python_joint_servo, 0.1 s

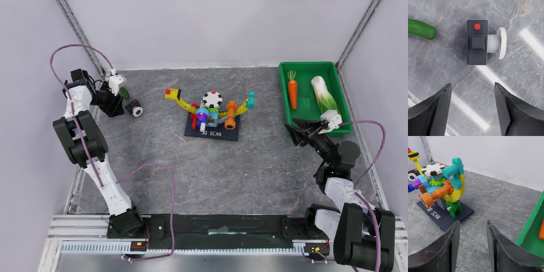R joints -12 61 13 61 -48 12, 303 -234 210, 79 60 14, 61 -79 -5, 33. L joints 24 124 103 -50 36 62, 466 423 81, 47 -43 -77, -70 -71 -2, 55. Camera -149 24 948, 48 4 -88, 1 -100 -4
right.servo_j([-0.205, 1.072, 0.226, 1.063, -0.838, 0.210])
right.gripper.move(0.033)
left.servo_j([0.416, 2.159, 1.792, -0.869, 0.623, 1.080])
left.gripper.move(0.055)

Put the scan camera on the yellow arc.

right.servo_j([-0.236, 1.125, 0.197, 1.182, -0.915, 0.206])
left.servo_j([0.404, 2.168, 1.809, -0.901, 0.635, 1.085])
